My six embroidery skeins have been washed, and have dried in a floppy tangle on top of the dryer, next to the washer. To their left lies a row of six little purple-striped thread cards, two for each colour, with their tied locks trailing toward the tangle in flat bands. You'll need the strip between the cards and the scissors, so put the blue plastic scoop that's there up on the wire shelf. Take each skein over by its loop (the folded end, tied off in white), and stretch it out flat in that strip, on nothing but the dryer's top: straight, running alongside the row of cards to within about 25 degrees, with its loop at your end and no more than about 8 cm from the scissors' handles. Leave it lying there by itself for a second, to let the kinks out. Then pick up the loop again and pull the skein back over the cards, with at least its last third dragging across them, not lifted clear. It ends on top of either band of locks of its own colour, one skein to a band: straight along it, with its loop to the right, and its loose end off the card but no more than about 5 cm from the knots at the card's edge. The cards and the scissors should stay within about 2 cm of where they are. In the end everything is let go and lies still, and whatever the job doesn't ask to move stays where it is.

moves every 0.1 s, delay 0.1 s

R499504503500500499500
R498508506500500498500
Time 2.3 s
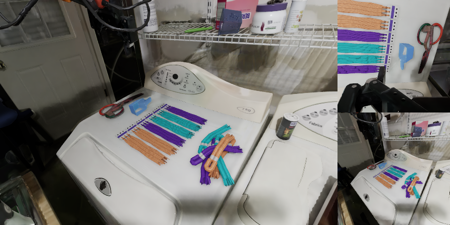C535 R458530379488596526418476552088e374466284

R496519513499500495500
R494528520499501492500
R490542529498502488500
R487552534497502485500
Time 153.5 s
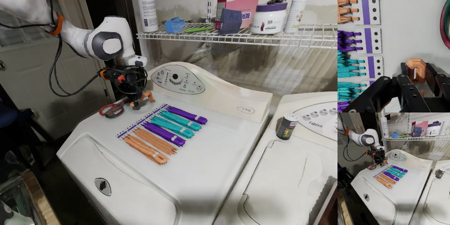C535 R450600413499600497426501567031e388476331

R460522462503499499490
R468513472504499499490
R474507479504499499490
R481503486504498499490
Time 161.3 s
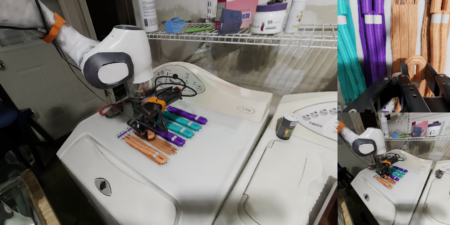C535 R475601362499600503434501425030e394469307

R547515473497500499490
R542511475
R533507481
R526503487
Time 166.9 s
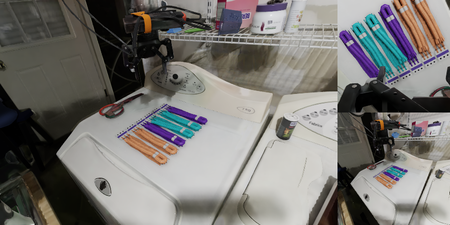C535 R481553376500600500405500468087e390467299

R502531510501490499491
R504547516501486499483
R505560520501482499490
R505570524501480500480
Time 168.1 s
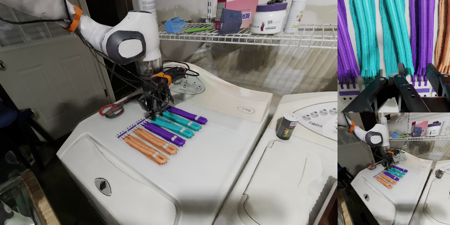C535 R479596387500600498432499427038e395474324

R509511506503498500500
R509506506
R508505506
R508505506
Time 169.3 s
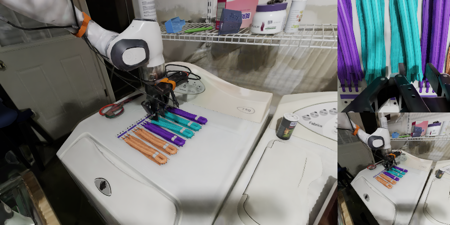C535 R481600389501600501434501425037e397476327

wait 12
R499505498
R498511496
R498511496
R499510497
R501515499
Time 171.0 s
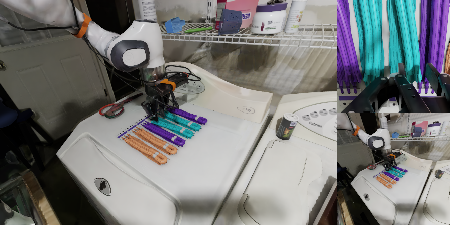C535 R481601388500600500434500425037e397476328

R501520501
R502522501
R502523501
R502518502
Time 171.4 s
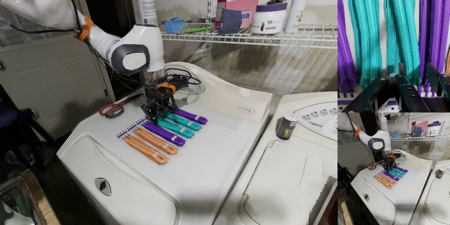C535 R481604388499600500434500425037e398477329

R502514502
R502510502
R502507502
R504506505
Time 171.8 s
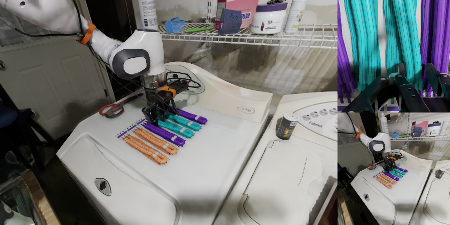C535 R481606388499600500434499425037e398478331

R506506507
R508506509
R510505511
R512504512
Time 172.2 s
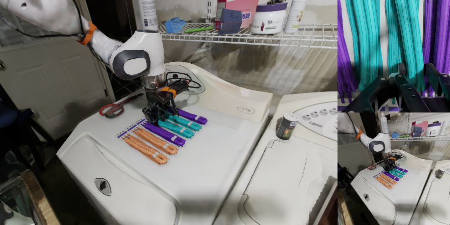C535 R481607389500600501434500425037e399478331

R511504512
R509504510
R507504507
R505503505
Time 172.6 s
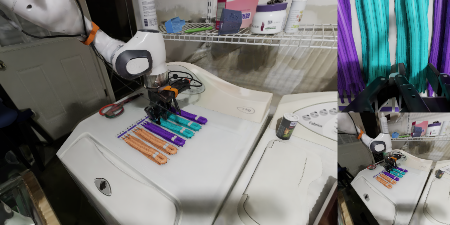C535 R483607391501600501434501425037e399479333

R504503504
R503503504
R503503504
R502502503
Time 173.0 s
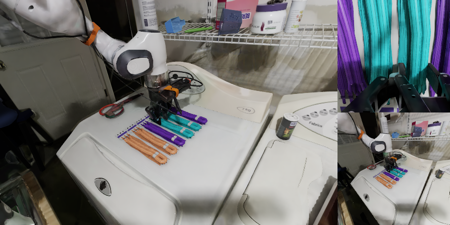C535 R484607391501600501434501425037e400480333

R501502502
hold
hold
hold
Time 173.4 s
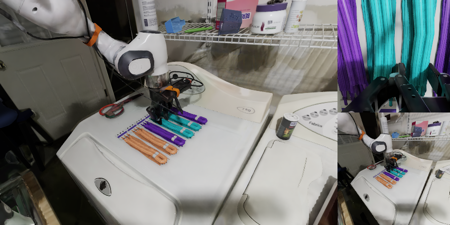C535 R484608392501600501434501425037e400481334

hold
hold
hold
R499494499
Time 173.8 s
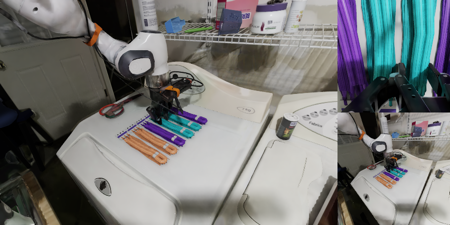C535 R484608392500600500434501425037e400481334

R499489499
R498472498
R498456496
R498439493499503500507
R499427490499506499507
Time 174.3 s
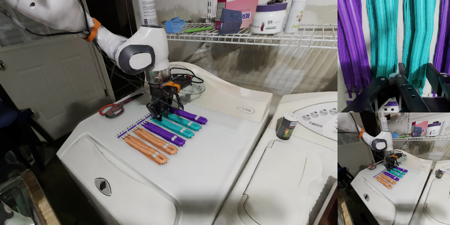C535 R485603393499600501435500424038e399479332

R500422486499512499516
R500422484499517499511
R501425481498521499523
R503428479498524498515
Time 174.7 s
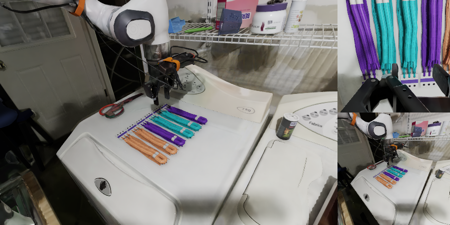C535 R486581391498600502427500431056e397474322

R504432479497524498526
R505435480497525498517
R504448483497520498515
R504461487497516498505
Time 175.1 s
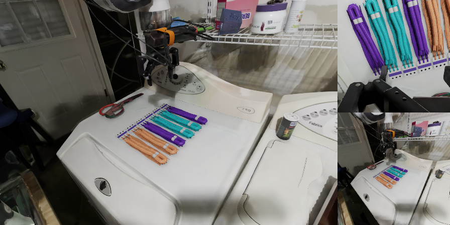C535 R487560386498600503414500449083e394470314

R502479490497511498505
R502492493496507497500
R502499494496505497500
R502501494496503497500
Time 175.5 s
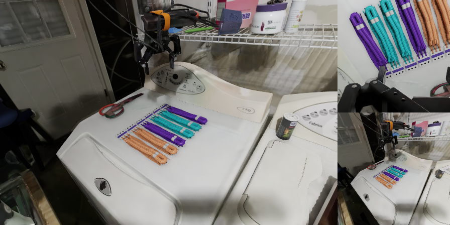C535 R488552385498600504410500457088e394470311

R501501495496503498500
R501501495496503498500
R501501496497502498500
R501501497
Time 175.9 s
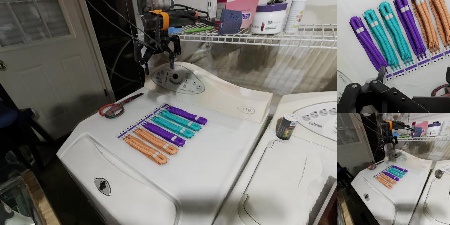C535 R488552384499600501409500459088e394469311

R501501498
hold
hold
hold
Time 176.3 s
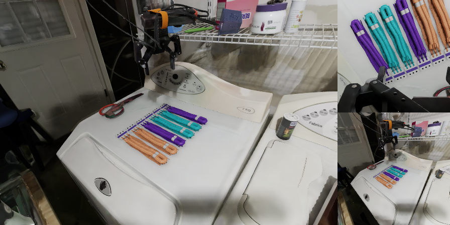C535 R488552384500600500408500460088e394469311

hold
hold
hold
hold
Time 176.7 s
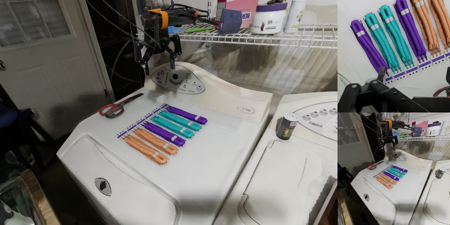C535 R488552383500600500408500460088e394469311

hold
hold
hold
hold
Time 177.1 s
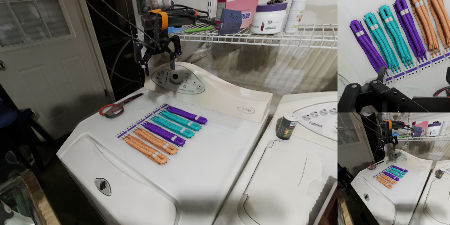C535 R488552383500600500408500460088e394469311

hold
hold
hold
hold
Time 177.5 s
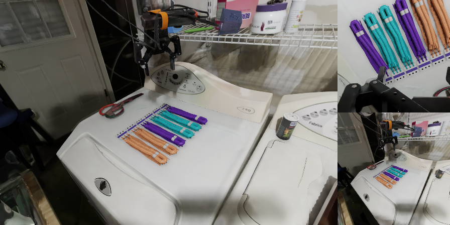C535 R488553383500600500408500460088e394469311

done
